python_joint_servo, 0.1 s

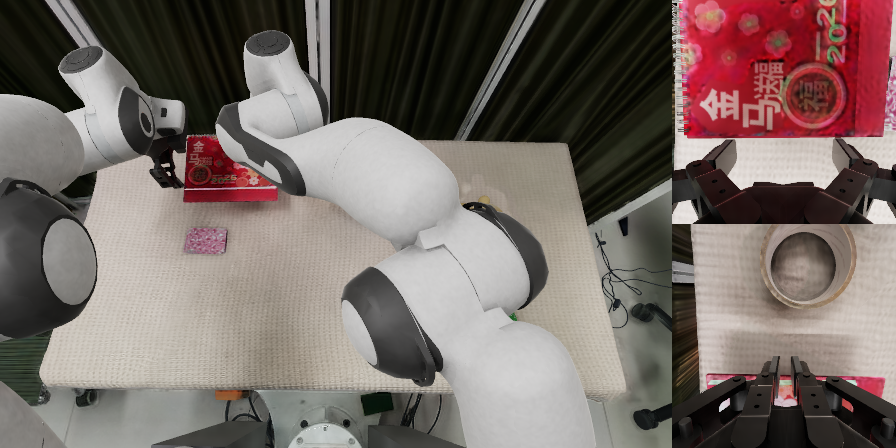R joints 24 53 6 -70 -4 123 68, 664 113 86, -1 1 -100, -99 -12 0, 12. L joints 14 34 -4 -106 -10 139 57, 632 342 75, 2 -15 -99, -99 -11 0, 85. Camera 168 10 878, 39 -3 -92, 3 -100 5
right.servo_j([0.426, 0.917, 0.100, -1.229, -0.074, 2.144, 1.194])
right.gripper.move(0.012)
left.servo_j([0.243, 0.586, -0.061, -1.855, -0.172, 2.423, 0.995])
left.gripper.move(0.085)

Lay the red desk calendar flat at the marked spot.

right.servo_j([0.446, 0.896, 0.120, -1.260, -0.055, 2.170, 1.226])
left.servo_j([0.208, 0.560, -0.071, -1.894, -0.168, 2.426, 0.958])
